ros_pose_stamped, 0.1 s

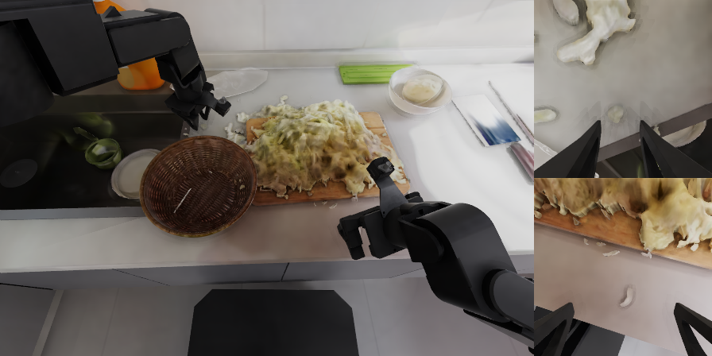R 369 -159 62, 41 15 -90, 35 -94 0, 99. L 651 203 22, 0 0 -100, -88 47 1, 38. Base. Camera 219 25 483, 50 0 -87, 1 -100 0
right_pose: {position: {x: 0.3691, y: -0.1586, z: 0.0625}, orientation: {x: -0.959, y: -0.171, z: -0.221, w: 0.040}}
right_gripper: {position: 0.0993}
left_pose: {position: {x: 0.6511, y: 0.2031, z: 0.0224}, orientation: {x: 0.514, y: -0.858, z: -0.003, w: 0.000}}
left_gripper: {position: 0.0383}
base: {forward: 0.0000, left: 0.0000, turn_left: 0.000}

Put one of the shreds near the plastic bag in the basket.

right_pose: {position: {x: 0.3693, y: -0.1588, z: 0.0625}, orientation: {x: -0.959, y: -0.170, z: -0.221, w: 0.040}}
left_pose: {position: {x: 0.6517, y: 0.1994, z: 0.0220}, orientation: {x: 0.512, y: -0.859, z: -0.003, w: 0.000}}
